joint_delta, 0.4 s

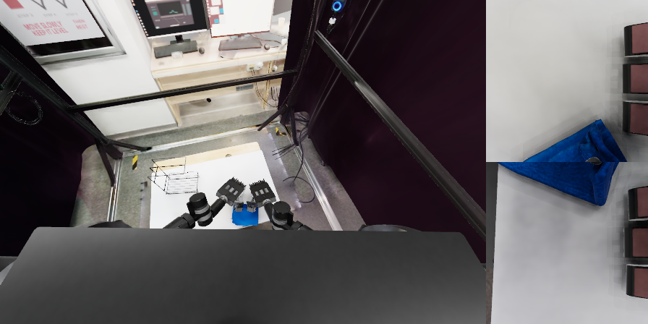R joints 116 -102 -143 -41 -56 28 78, 409 -65 31, 6 75 -65, 65 -53 -55, 51, tips -25 92 160, -24 141 168, -30 163 144, -30 185 120. L joints 63 99 136 40 43 -10 125, 414 55 31, -17 -74 -65, -77 -31 56, 51, tips -24 -98 158, -25 -146 161, -30 -170 138, -32 -190 112. Torso joints 17. Base. Camera 115 0 1028, 51 1 -86, 1 -100 -1

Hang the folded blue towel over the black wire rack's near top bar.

R498502492494502505502499t499500500i500500500m499500500r500500500 L494498521504496489485499t499500500i501501499m500500500r500500500 B500500500
